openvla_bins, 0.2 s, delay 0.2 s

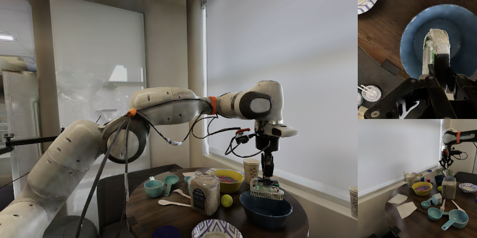R 311 220 617, 1 100 7, 37 -7 93, 20. Camera 425, -2 -100 -7

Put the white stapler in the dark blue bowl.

127 150 131 128 128 128 1
